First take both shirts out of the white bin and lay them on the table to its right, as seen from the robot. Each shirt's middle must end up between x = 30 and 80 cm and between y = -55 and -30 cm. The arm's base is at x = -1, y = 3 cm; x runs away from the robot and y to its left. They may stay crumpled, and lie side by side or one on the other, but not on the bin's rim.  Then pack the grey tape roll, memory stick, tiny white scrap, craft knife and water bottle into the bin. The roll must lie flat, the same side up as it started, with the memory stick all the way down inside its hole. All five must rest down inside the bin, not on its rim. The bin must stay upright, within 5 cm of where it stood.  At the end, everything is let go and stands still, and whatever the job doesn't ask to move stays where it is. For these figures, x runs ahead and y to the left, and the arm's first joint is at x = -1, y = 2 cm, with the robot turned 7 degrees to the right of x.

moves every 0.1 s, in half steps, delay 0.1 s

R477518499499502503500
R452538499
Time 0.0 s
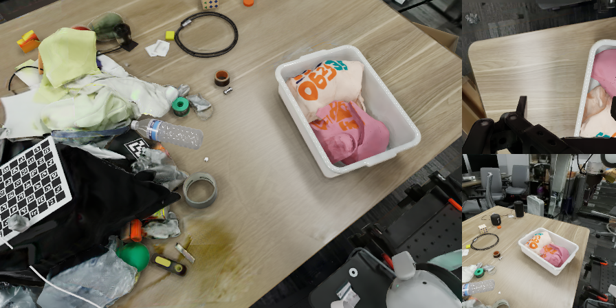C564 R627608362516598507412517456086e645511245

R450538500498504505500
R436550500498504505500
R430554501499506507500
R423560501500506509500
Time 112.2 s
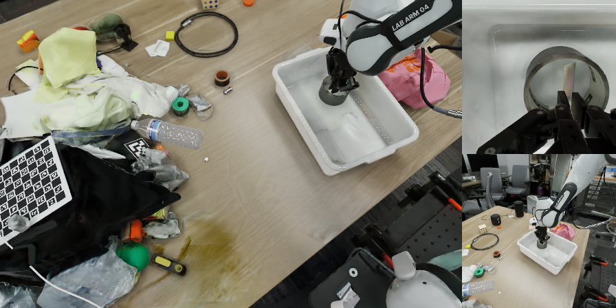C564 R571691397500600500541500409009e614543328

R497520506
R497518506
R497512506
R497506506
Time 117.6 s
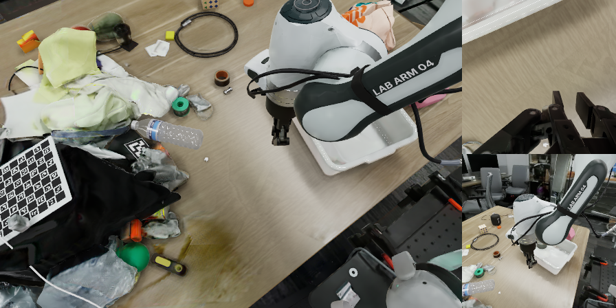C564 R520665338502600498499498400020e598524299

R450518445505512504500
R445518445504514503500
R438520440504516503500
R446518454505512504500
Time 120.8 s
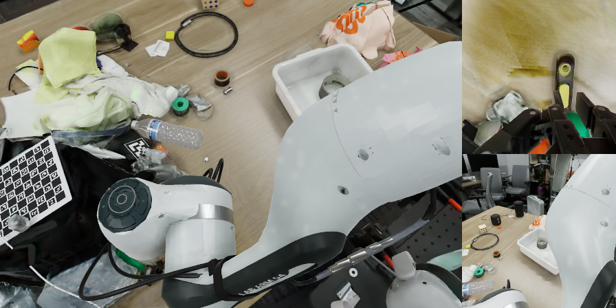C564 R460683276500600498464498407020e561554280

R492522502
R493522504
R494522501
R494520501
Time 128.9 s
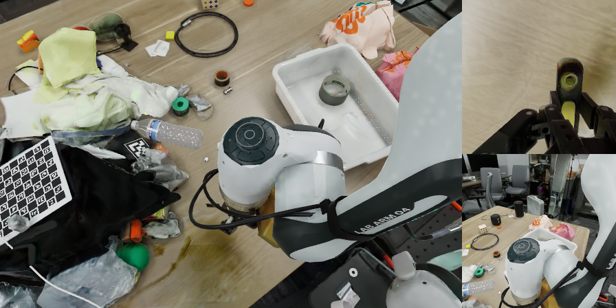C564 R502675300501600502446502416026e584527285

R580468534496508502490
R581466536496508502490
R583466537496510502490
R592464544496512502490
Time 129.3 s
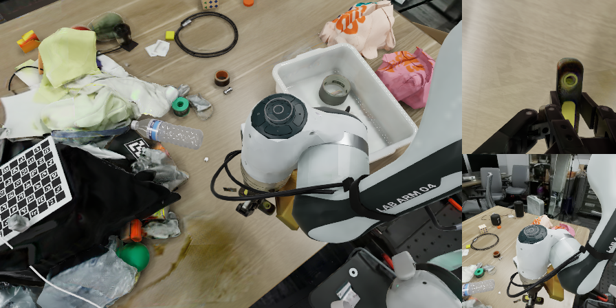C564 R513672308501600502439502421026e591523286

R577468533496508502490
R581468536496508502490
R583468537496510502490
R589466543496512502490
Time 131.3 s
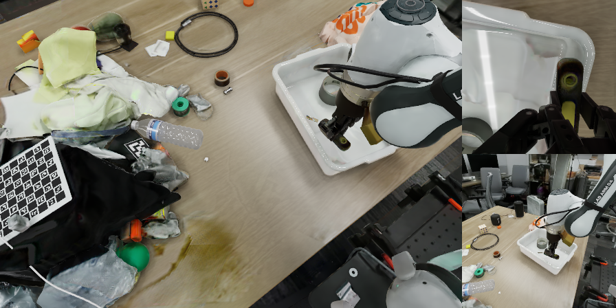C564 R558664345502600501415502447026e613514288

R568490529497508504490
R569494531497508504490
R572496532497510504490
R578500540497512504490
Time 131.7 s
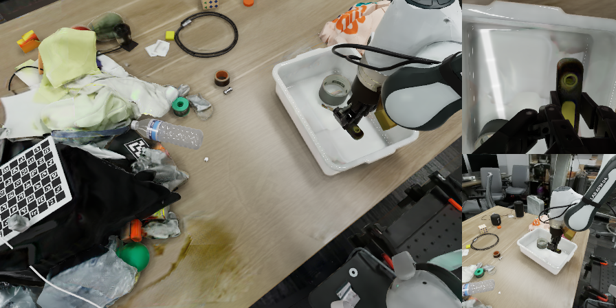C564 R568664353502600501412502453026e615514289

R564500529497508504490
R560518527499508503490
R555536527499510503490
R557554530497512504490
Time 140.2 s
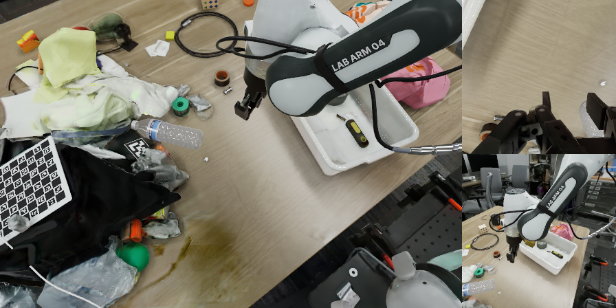C564 R503661358488599504446497416042e591530302

R430522513502480495500
R427524512502480495500
R423524512502478495500
R413524511503476496500
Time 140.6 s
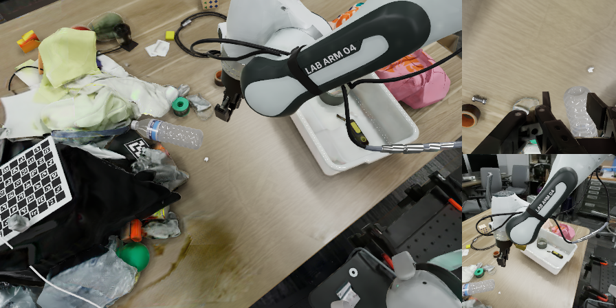C564 R491662357487599504454497411042e586535304

R430524513503480496500
R425528513502480495500
R422532515502478495500
R410532514504476495500
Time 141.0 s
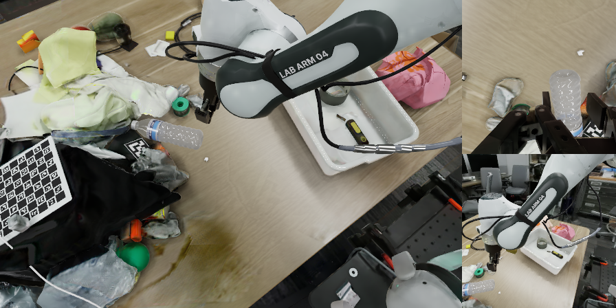C564 R480662357486599503462498407042e581542305

R428532514504480495500
R435542515502484495500
R445548516502488495500
R451550519502490495500
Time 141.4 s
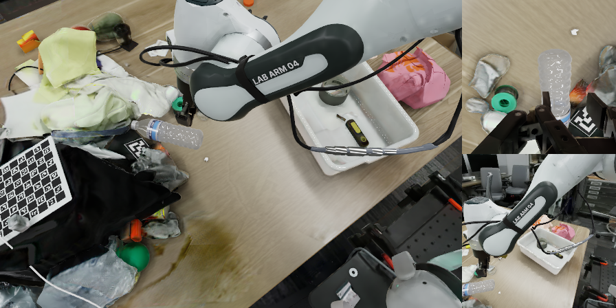C564 R469665356485599503469498405042e575550306

R456548519502490495500
R464544517503492494500
R475536516503494494500
R486536517503494494500
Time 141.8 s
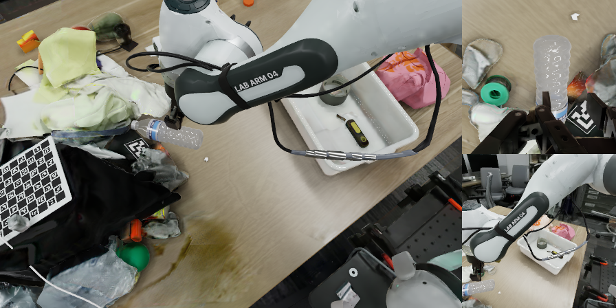C564 R462669356484599503472498404042e571557307

R495536516502496495500
R500536516502496495500
R501538515502496495500
R501538515503496494500
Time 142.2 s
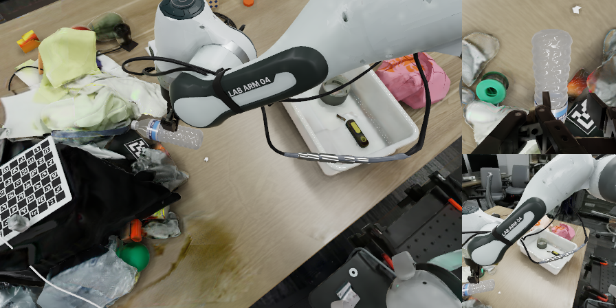C564 R461671357484599503472498404042e570560307

R500536513503496494500
R502532512503496494500
R503526514503496494500
R505522513503498494500
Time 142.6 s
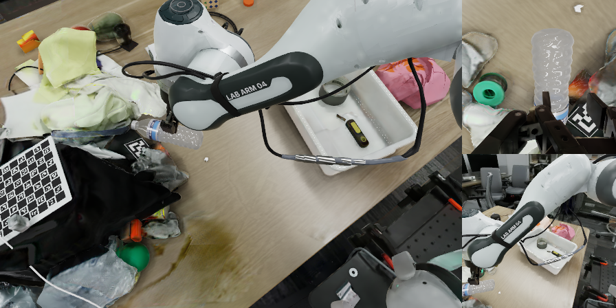C564 R460673357484599503473498404042e569562308

R508520514503498494500
R509518513503498494500
R509518513503498494500
R508518511502498495500
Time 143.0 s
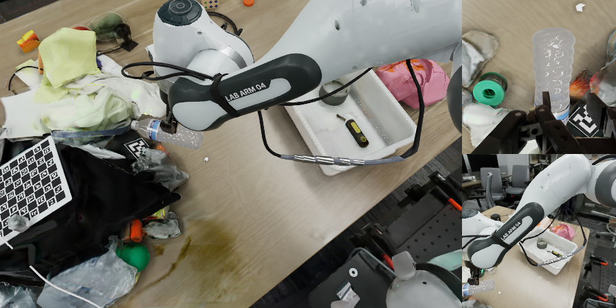C564 R460674357485599503474499404042e569563308

R506512511
R504506507
R500502504
R501498502
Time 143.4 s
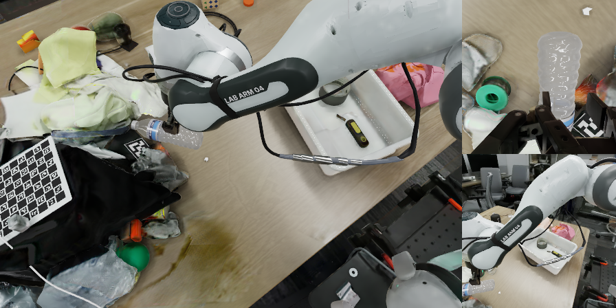C564 R461676359487599504474500403042e569565308

hold
hold
hold
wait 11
R498510501500498500540
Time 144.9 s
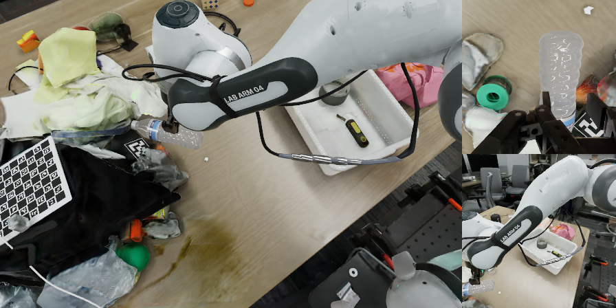C564 R461676359487599504474500403043e568565308

R493522504500496500540
R489538506500496500537
R488552507500498500528
R482564509500500500518
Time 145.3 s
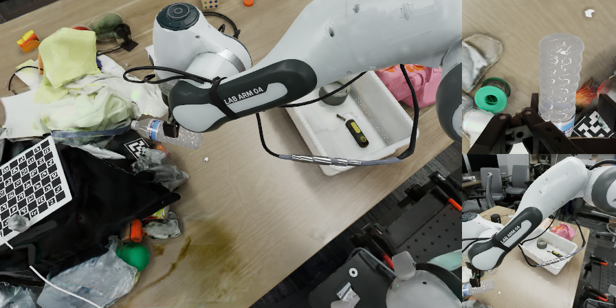C564 R461679358488599503476500403073e568567309

R476568511501500502509
R474558512
R473550510
R473542510
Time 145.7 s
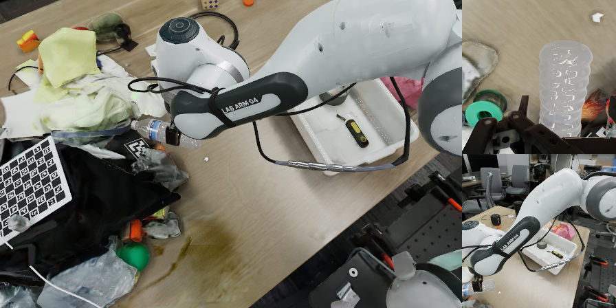C564 R461687358488599502476499403082e567573309

R473536510
R473532510
R476530511
R478526510
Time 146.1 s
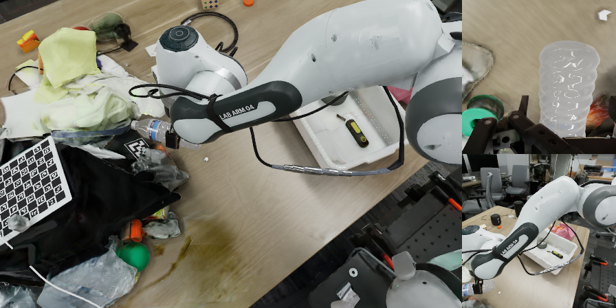C564 R460691359488599501476499403082e566577309

R480524509
R480524509
R480524509
R481520508
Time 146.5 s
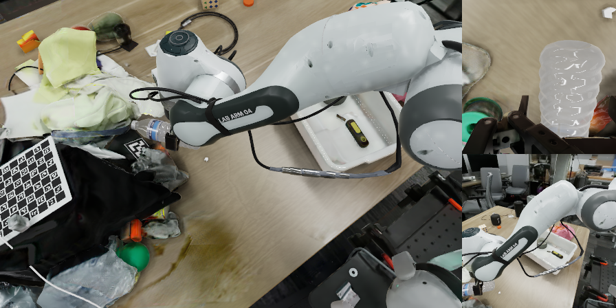C564 R459693359488599501476498403082e565580309

R482516509
R484512509
R484508509
R486508508
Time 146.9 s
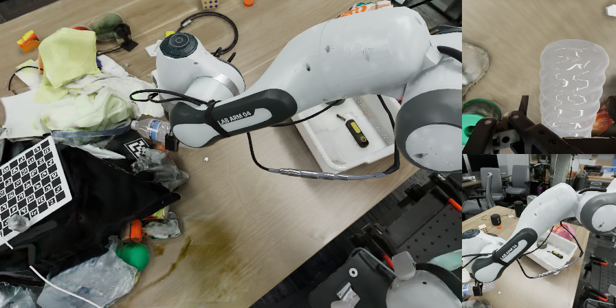C564 R459694359488599502476498403082e565582309

R485508506
R488508504
R493506504
R495504503
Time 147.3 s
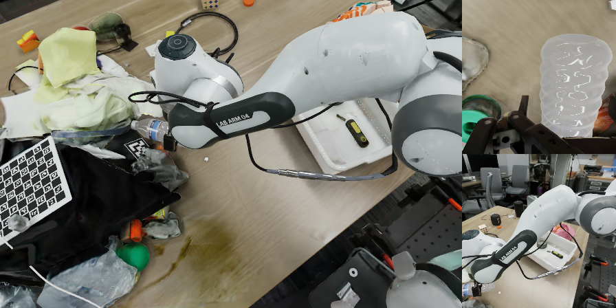C564 R458695359487599503476500403082e565583309

R497500504
hold
hold
hold
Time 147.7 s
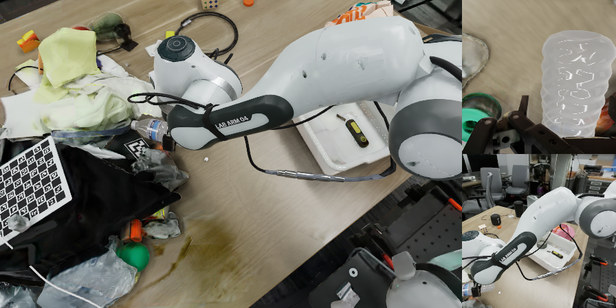C564 R457695360487599503476500403082e564584309

hold
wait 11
R504500498500500500460
R504500498500500500460
R504500498500500500460
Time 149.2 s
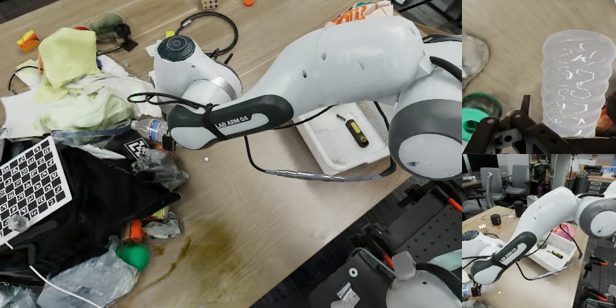C564 R457696360487599503476500403069e564584309

R502498499500500500460
R500498500500500500460
R502498499500500500460
R502498499500500500460
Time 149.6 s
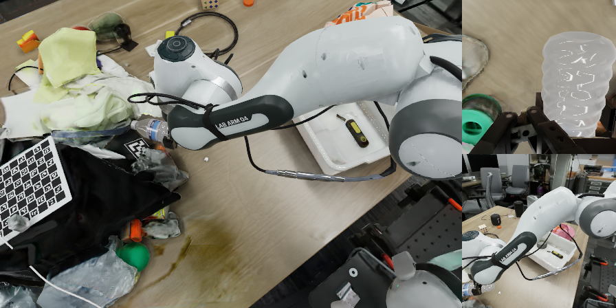C564 R457696360487599503476500403055e564584309

R500498500500500500460
hold
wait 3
R506472499
R512446498
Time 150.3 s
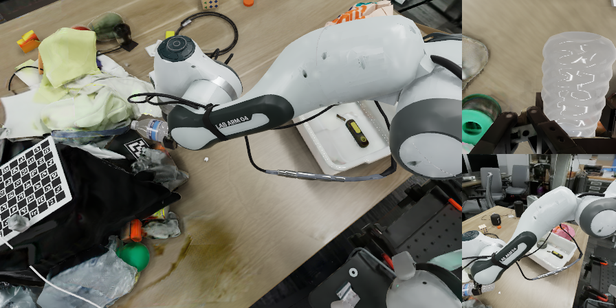C564 R457694360487599503476500403055e565580309

R525404496
R537372493
R564360493497508499490
R587360489497518499490
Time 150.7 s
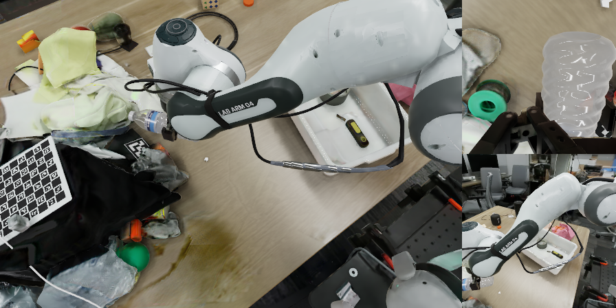C564 R460680361486599505474501403055e568569309

R603392490497522499490
R610422489496522500490
R611448490496522500490
R583470489496516500490
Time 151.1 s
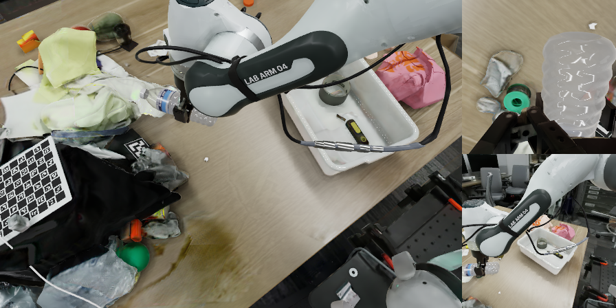C564 R473665362488599506464502407055e576551308

R580480493496518502490
R578484497497518504490
R585484502497522504490
R567484502497516504490
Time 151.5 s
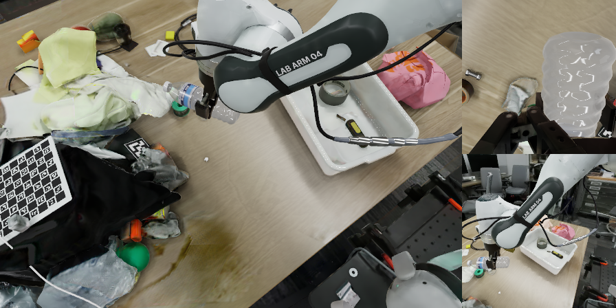C564 R487664363490599507456502410055e582541306

R568482504497518504490
R569482506497518506490
R577482508497520506490
R560484506498516505490
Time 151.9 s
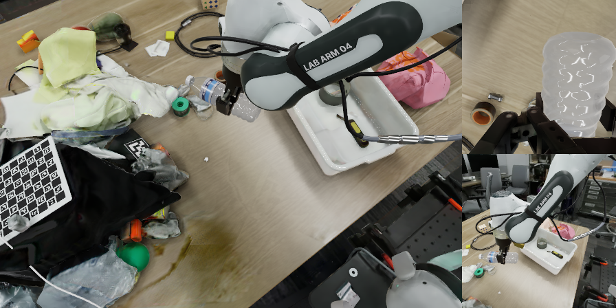C564 R499663365491599508448502414055e588535305

R562482510498518505490
R564482509498518505490
R572482511498520505490
R555484509498516505490
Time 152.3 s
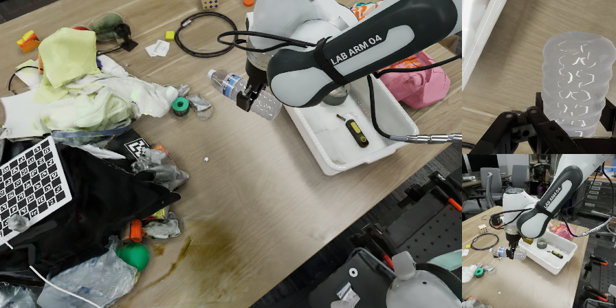C564 R511662367491599508441502419055e593530303

R559484512498518505490
R561484512498520505490
R570484517501520506490
R551484515501516506490
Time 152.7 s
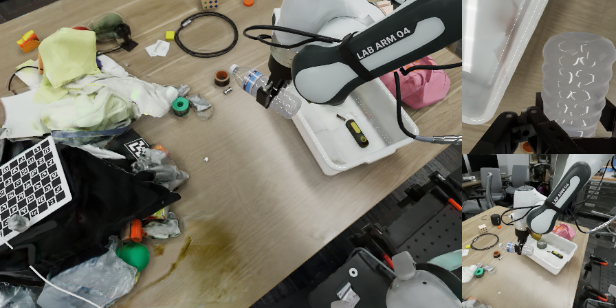C564 R524661368492599509434502425055e598526301

R555486513501516506490
R559486516500518504490
R567486518500520504490
R551486518501516506490
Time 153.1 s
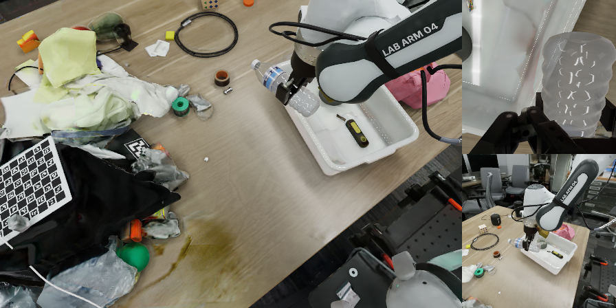C564 R536661370493599510427502431055e603522300

R552488520501518506490
R557492521501518506490
R565496524501520506490
R549496524501516506490
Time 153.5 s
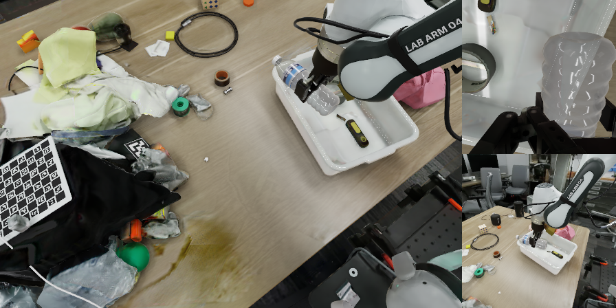C564 R547661371494599511421502438055e607520299

R545512524501518506490
R542528523501518506490
R546544525500520504490
R529538525500516504490
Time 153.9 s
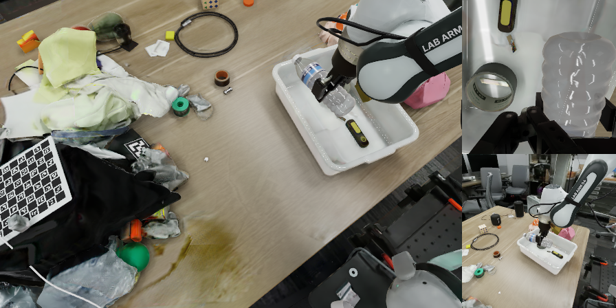C564 R559665372495599511415501447055e609520300

R514554526502510504490
R499572528502506504490
R495590528502504504490
R491578530
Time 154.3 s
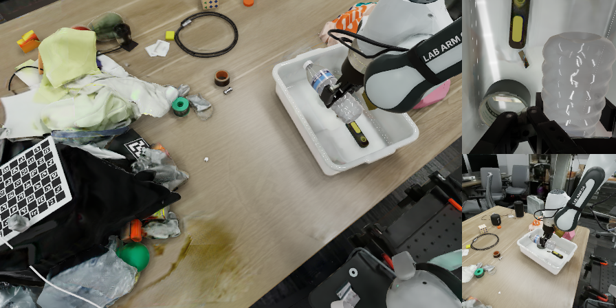C564 R563672372495599511414501449055e608522303

R486578533
R481570536
R475566538
R473560539
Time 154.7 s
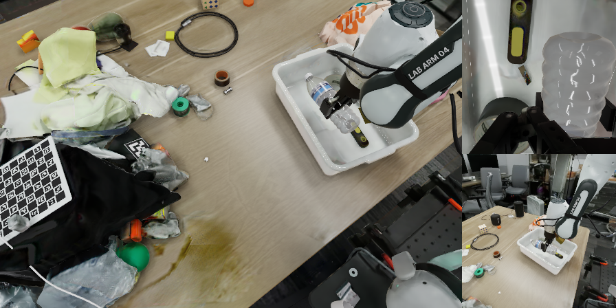C564 R565682371495599511414501450055e604527309

R473554539
R473542539
R473536539
R473532539
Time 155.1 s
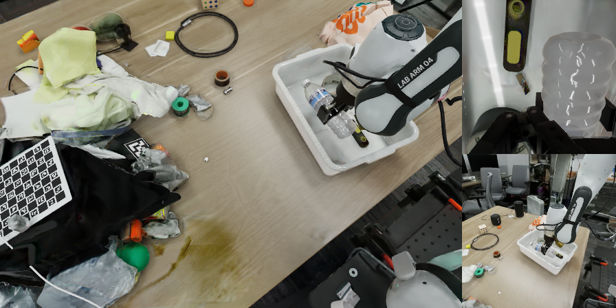C564 R564688371495599511414501449055e602531312

R475530538
R475532538
R476532536
R476532536
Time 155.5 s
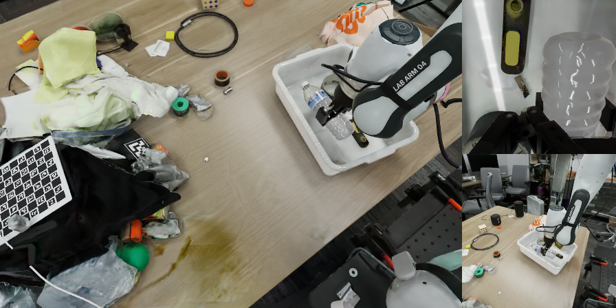C564 R564690371495599511414501449055e601533314

R476526536
R476522536
R476516536
R476514536
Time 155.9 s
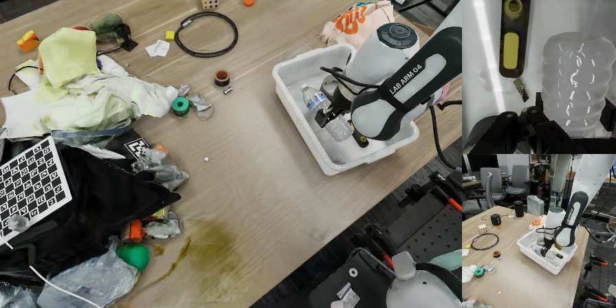C564 R564692371495599511414501449055e600534315

R476512536
R476512536
R479512532
R481510524
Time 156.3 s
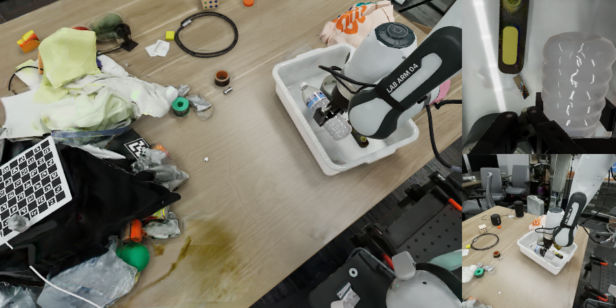C564 R563693374494599511413501451055e599536316

R485506515
R492500507
R496496502
R502494499
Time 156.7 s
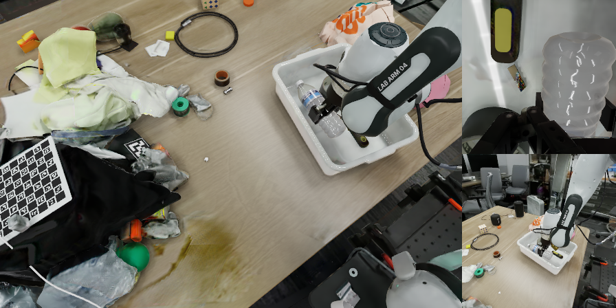C564 R561694376494599512413500451055e598538317

R504494498
R505494497
R503494496
R503494496
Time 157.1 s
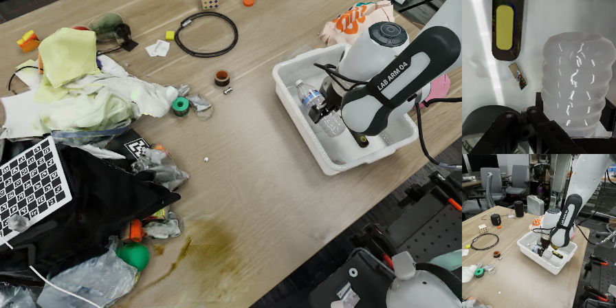C564 R561694376493599512413500450055e599538317

R502494495
R503494496
R503494496
R503496496
R503496494
R503498494
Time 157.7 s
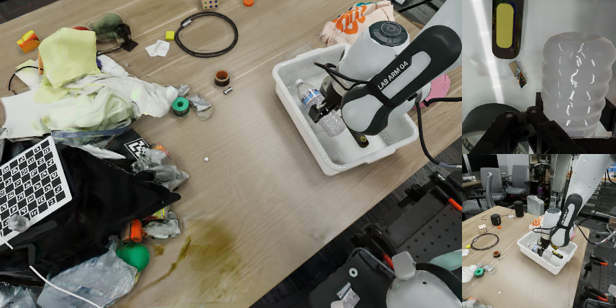C564 R561694376493599512413500450055e599538317

R504498495
R503500496
hold
hold
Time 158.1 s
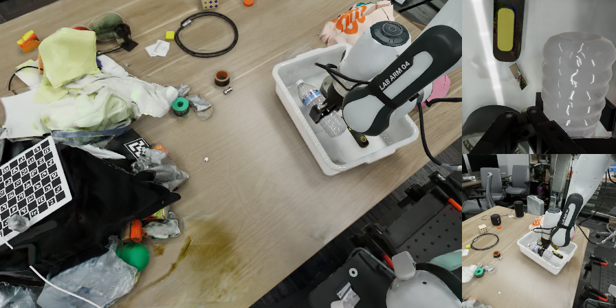C564 R561694376493599512413500450055e599537317

hold
hold
R498500501500502500517
R498500501500502500517
R498500501500500500517
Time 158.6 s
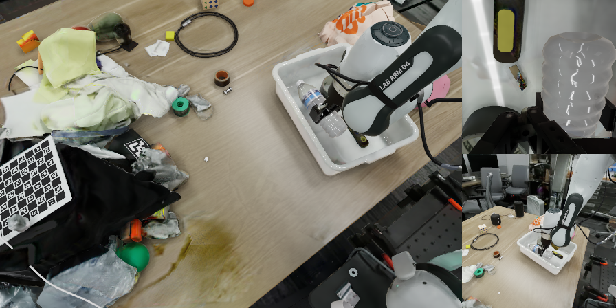C564 R561694376493599512413500450061e599537317

R498500501500500500511
hold
hold
hold
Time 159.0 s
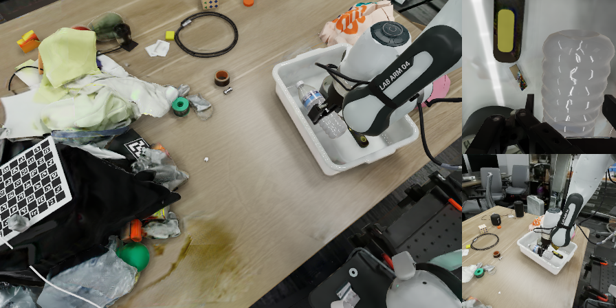C564 R561694375493599512413500450072e599536316

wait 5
R502464499
R504430495
R501384488
R501352477
R472348461496490497500
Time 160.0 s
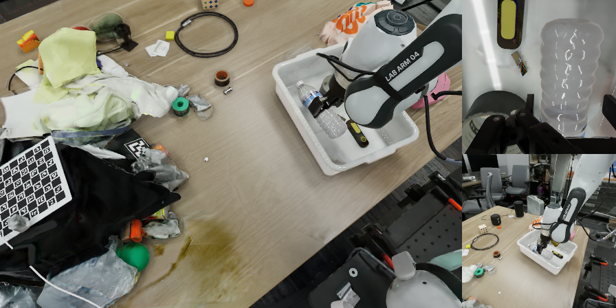C564 R560682377493599513413500450072e602530311

R445356445495480496500
R425400441494476494500
R419442446496476493500
R420476457496478493500
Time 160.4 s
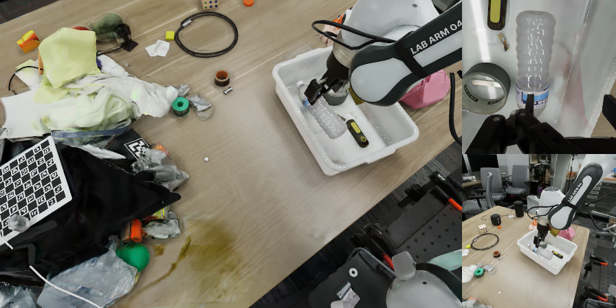C564 R549663370492599510418499442072e607521300

R440498478499484494500
R436508487499484494500
R429514491498484492500
R415518487498484492500
